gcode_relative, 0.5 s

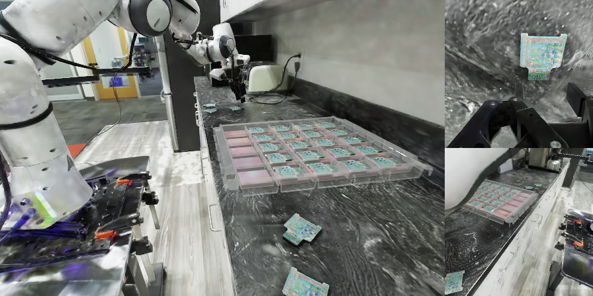R 640 521 48, 27 4 -96, -14 99 0, 55. Camera 334 -521 324, 17 88 -45, 98 -21 -3

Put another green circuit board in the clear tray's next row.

G91 G1 X0.9 Y-1.1 Z0.8 A0.0 B0.0 C0.0 S55.3
